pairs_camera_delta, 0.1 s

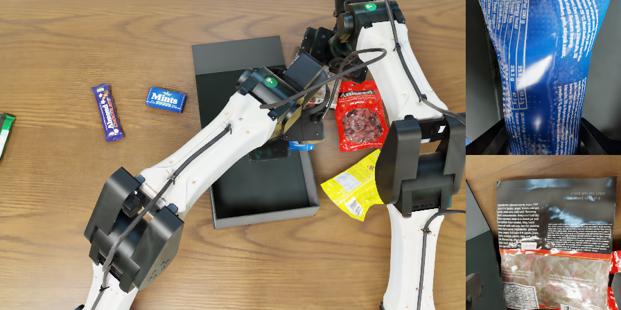R 187 -185 948, -13 8 99, 94 33 10, 90. L 54 -28 846, 0 16 99, 13 98 -16, 44. Camera 901, 0 -34 -94

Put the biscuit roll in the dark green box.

R: grip=+1 | L: position x=-12 y=+7 z=+36 rotation rx=+0.6 ry=-2.6 rz=-0.1 grip=-2
